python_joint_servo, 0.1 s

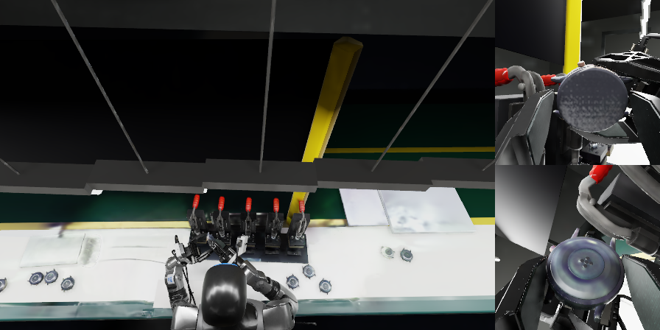R joints -29 -17 40 -43 87 0 -36, 245 72 257, 66 74 11, 40 -23 -89, 50. L joints -15 12 26 -25 -42 26 -67, 242 85 255, 32 -80 50, -93 -36 3, 55. Camera -84 -42 1213, 57 -1 -82, -1 -100 1
right.servo_j([-0.502, -0.290, 0.691, -0.753, 1.523, 0.006, -0.620])
right.gripper.move(0.050)
left.servo_j([-0.261, 0.214, 0.446, -0.444, -0.736, 0.456, -1.162])
left.gripper.move(0.055)

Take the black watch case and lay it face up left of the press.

right.servo_j([-0.501, -0.290, 0.691, -0.753, 1.523, 0.004, -0.620])
right.gripper.move(0.040)
left.servo_j([-0.261, 0.203, 0.443, -0.444, -0.725, 0.451, -1.160])
left.gripper.move(0.038)
